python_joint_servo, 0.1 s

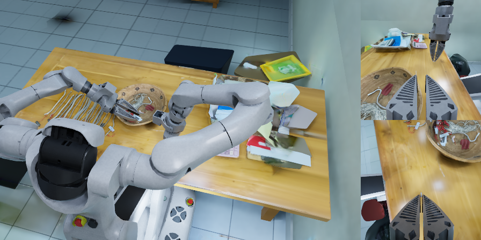R joints 37 -51 -127 -129 84 -53 1, 358 -105 61, 3 20 -98, 97 -24 -2, 5. L joints 45 67 38 -107 -35 15 -61, 436 73 131, 2 -81 -59, -100 -3 1, 26. Camera -274 -334 1150, 58 15 -80, 25 -97 -1
right.servo_j([0.643, -0.896, -2.214, -2.259, 1.462, -0.933, 0.014])
right.gripper.move(0.005)
left.servo_j([0.790, 1.166, 0.663, -1.870, -0.619, 0.259, -1.069])
left.gripper.move(0.026)

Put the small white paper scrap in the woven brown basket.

right.servo_j([0.658, -0.998, -2.260, -2.235, 1.210, -0.787, 0.239])
right.gripper.move(0.003)
left.servo_j([0.747, 1.083, 0.707, -1.862, -0.567, 0.294, -1.059])
left.gripper.move(0.021)
